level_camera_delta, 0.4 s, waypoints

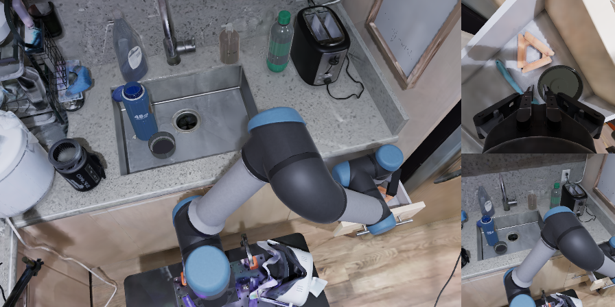R 461 1190 517, 3 100 8, -36 8 -93, 21. Camera 1251, 0 87 49, 100 0 0

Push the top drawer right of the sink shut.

R500471501500500500509
